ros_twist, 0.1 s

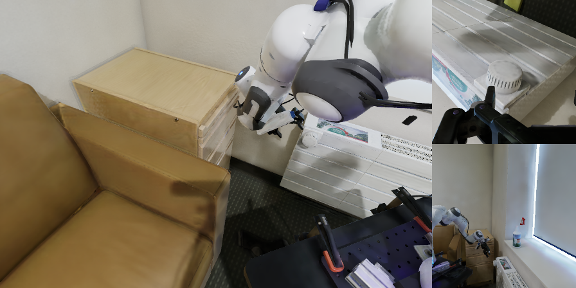R 613 -122 -114, -21 -66 -72, 40 62 -68, 88. Camera 59 421 483, 67 -26 -70, -32 -95 5

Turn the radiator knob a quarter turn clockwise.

twist: {linear: {x: -0.018, y: -0.035, z: -0.003}, angular: {x: -0.13, y: 0.05, z: -0.19}}
gripper: {position: 0.088}
